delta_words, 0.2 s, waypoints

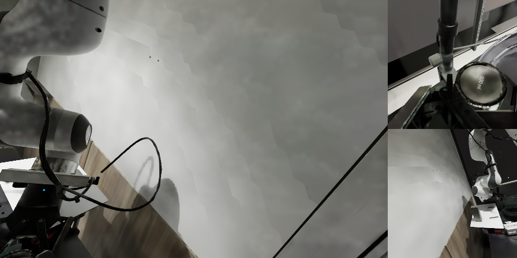R -159 447 201, 34 58 -74, -91 1 -42, 61. Camera 522, 11 24 96, 90 -43 0

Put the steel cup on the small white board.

R left 1 up 56 away 12 tipaway 3 ccw 1 tipleft 3 close 41
